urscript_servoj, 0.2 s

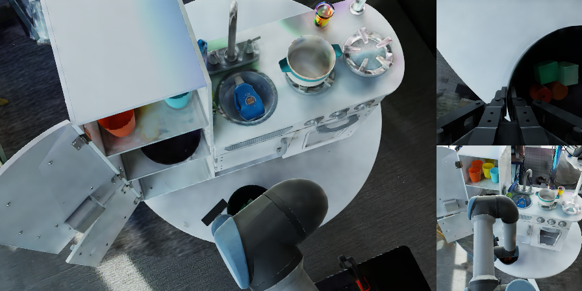R joints -164 -12 105 -184 -100 -7, 454 226 -374, 7 -16 -98, 39 -91 17, 4. Camera 311 338 1119, 27 -10 -96, -35 -94 0
servoj([-2.8580, -0.2059, 1.8338, -3.2187, -1.7423, -0.1228])
rq_move(242)

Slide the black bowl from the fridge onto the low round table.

servoj([-2.8634, -0.1833, 1.8196, -3.2223, -1.7414, -0.1253])
rq_move(255)
